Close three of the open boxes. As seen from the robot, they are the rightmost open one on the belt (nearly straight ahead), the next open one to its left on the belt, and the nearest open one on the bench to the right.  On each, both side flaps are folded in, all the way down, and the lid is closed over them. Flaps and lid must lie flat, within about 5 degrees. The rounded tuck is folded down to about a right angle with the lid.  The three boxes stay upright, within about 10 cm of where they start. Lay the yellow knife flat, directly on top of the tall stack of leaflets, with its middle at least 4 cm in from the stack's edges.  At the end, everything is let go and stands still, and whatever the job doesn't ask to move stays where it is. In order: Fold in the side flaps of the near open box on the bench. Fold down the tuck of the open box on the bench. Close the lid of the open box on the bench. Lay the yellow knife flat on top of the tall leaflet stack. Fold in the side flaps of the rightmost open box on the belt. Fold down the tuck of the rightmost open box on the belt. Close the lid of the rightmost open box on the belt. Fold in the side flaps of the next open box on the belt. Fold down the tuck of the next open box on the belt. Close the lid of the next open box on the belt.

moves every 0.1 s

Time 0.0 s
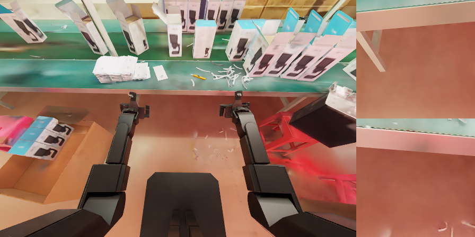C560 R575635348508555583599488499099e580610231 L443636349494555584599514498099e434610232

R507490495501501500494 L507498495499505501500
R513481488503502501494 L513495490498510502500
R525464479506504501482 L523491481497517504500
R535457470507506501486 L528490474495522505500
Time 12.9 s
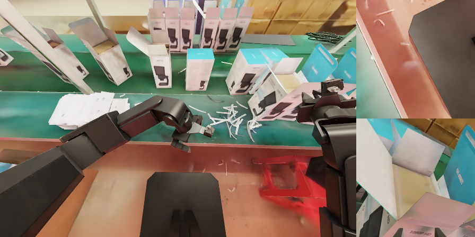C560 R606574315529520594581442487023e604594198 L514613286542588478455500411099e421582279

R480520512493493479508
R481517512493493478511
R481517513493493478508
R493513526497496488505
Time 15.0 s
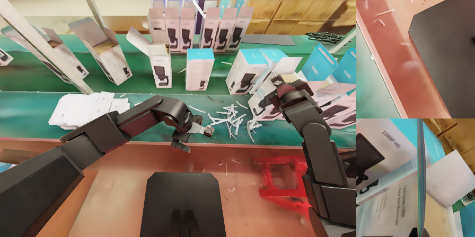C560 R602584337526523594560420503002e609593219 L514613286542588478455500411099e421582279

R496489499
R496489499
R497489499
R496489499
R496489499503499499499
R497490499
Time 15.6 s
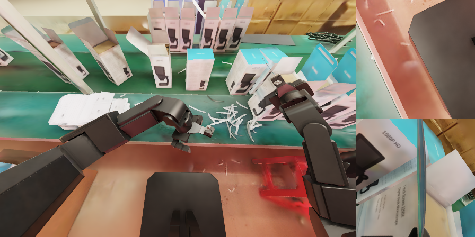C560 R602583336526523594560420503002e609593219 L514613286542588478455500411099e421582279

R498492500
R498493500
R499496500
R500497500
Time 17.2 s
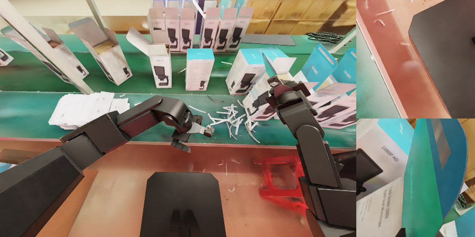C560 R598581337524516596558418499019e608594219 L514613286542588478455500411099e421582279

R502519499495502501500
R501520499495502502500
R501519499495501502500
R501517499496501501500
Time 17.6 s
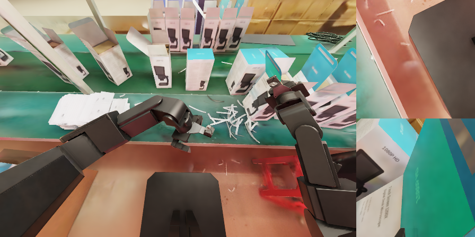C560 R598582337525517595558419499020e607595218 L514613286542588478455500411099e421582279

R499509486496501501506
R495502473497501501506
R489490460499499500496
R487478456
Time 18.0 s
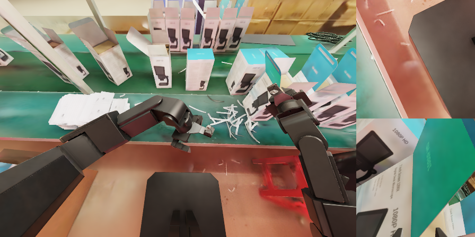C560 R597584326527521594559419502020e607594210 L514613286542588478455500411099e421582279

R499479469504502510495
R511484484505505520500
R521487493504508522500
R520490494504508523500
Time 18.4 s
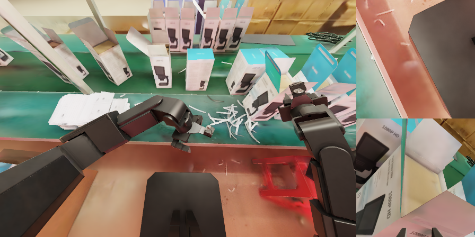C560 R600580320527525593575434496018e605594203 L514613286542588478455500411099e421582279

R519488494505508523493
R520488494505509522493
R520486495505509522494
R519485496506508523500
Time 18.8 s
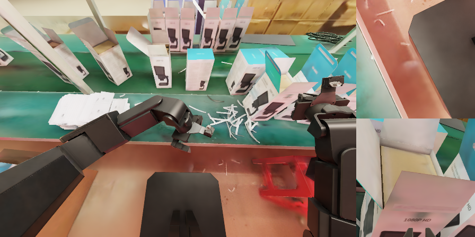C560 R608579317529531591591463483009e600597203 L514613286542588478455500411099e421582279

R520485496506508523500
R520487495505508523500
R516489496504507517495
R513491498504505513495
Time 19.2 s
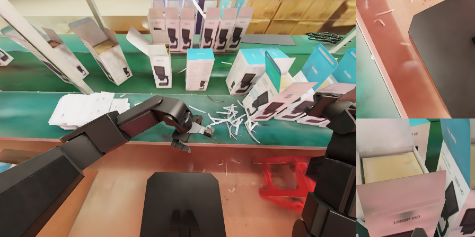C560 R616575315530534589595492471000e596600205 L514613286542588478455500411099e421582279

R504494500503502508500
R503495500
R499496501
R499496501
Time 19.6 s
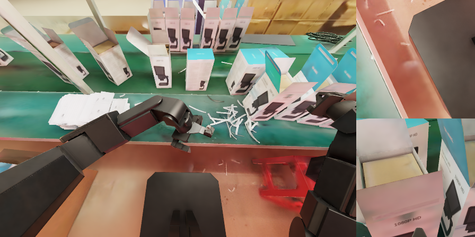C560 R617574314529535589595499470000e595601206 L514613286542588478455500411099e421582279

R499496501
R499496501
R500497501
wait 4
R498503508497500501500
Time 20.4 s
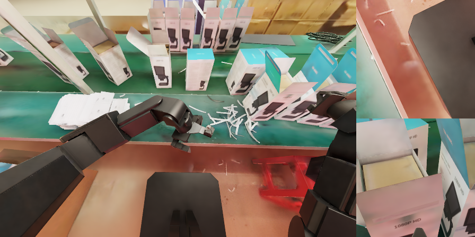C560 R617574315529534589595500469000e594601207 L514613286542588478455500411099e421582279

R495507515493501502500
R490512529488502503500
R488521538484503505500
R490519545485500505500
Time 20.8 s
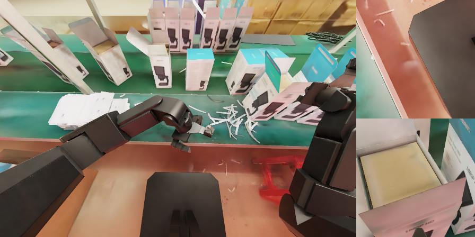C560 R614578325530550581594500465000e595601223 L514613286542588478455500411099e421582279

R495518546486499505500
R502521540487500504500
R502523537488500503500
R503516527489500502500
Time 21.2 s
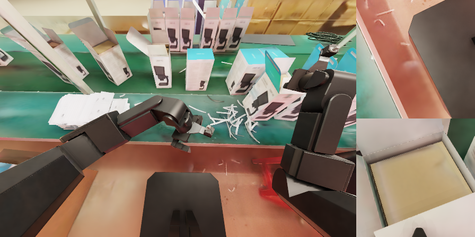C560 R612584340525564573594502466000e596598242 L514613286542588478455500411099e421582279

R502505522490500502500
R504477533492500501500e519472545
R505457547492500501500e522457563
R507456561494500499500
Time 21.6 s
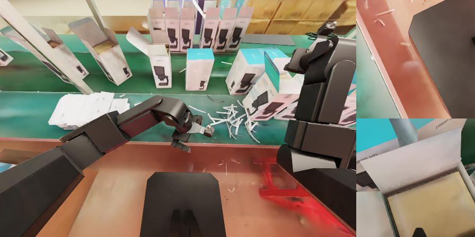C560 R611576352522572565594502466000e600590257 L514613286542588478455500411099e421582279

R505473565495501500500
R504506560492501500500
R504522557492501501500
R499540535493500501500
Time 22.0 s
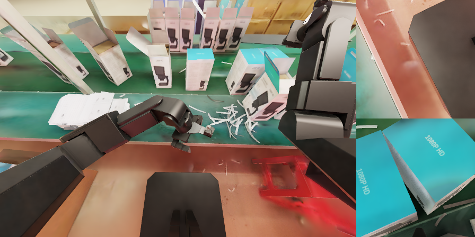C560 R614567376523573564594502465000e600574279 L514613286542588478455500411099e421582279

R499548515494500501500
R502541480495500500500e507518478
R502531456494500500500e513526463
R501519449498499497500
